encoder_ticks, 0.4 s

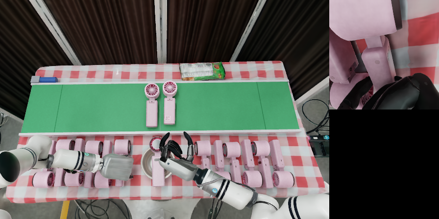R joints 52 -79 1 -109 -88 55 -133, 382 -37 244, 93 -9 -37, -1 97 -24, 44, tips -30 95 116, -47 130 134, -42 84 79, -49 82 58, -69 84 49. L joints -67 -85 29 -61 126 65 0, 286 168 35, -22 19 -96, -17 -97 -15, 30, tips 15 97 113, 36 122 138, 40 86 94, 46 86 65, 62 90 52. Camera 209 -6 889, 37 1 -93, 3 -100 0
2643,1149,2056,808,1048,2677,532,44,-30,95,116,-47,130,134,-42,84,79,-49,82,58,-69,84,49,1284,1085,2381,1354,3484,2792,2051,30,15,97,113,36,122,138,40,86,94,46,86,65,62,90,52

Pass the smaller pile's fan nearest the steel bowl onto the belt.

2654,1159,2058,801,1066,2659,520,71,-32,92,119,-47,134,135,-42,84,79,-49,82,58,-69,84,49,1239,1178,2381,1245,3481,2784,2062,9,15,97,113,36,121,138,40,86,94,46,86,65,62,90,52
